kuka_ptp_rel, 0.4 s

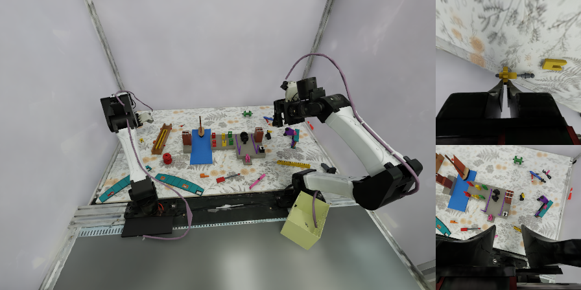R joints 15 46 59 -50 1 0, 225 -243 253, 78 20 -60, 25 -97 1, 61. L joints 19 138 116 -53 0 87, 487 516 32, 24 10 -96, -89 -37 -26, 9. Camera -381 67 707, 73 -6 -69, -8 -100 0

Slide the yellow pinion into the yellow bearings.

R: PTP_REL {A1 -0.32, A2 0.23, A3 -1.65, A4 1.18, A5 -1.64, A6 1.67}
R: GRIP(60.4)
L: PTP_REL {A1 -0.04, A2 -0.83, A3 0.68, A4 -1.52, A5 0.07, A6 -0.15}
L: GRIP(0.0)
